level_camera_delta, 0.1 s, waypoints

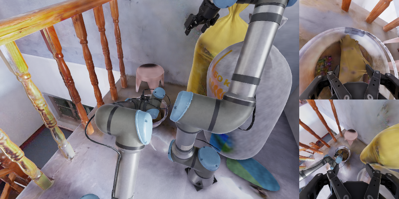R 213 275 787, -21 88 44, 92 2 40, 87. L -24 911 886, -29 89 36, 14 -33 93, 88. Camera 997, 0 67 75, 100 0 0

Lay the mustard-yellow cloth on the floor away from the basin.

L500500502501500500500
